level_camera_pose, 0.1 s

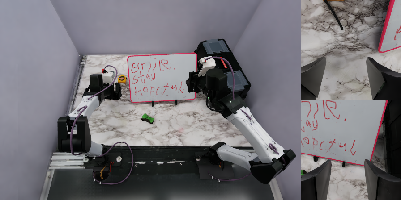R 208 647 475, -24 38 89, 97 1 25, 55. L -221 854 530, 31 67 68, 95 -16 -27, 74. Camera 954, 0 87 49, 100 0 0
R552662369476538589597501525055 L445714382531567568595484473074

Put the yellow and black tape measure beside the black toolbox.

R553651366468540586594500535060 L443715393546554570588480457079
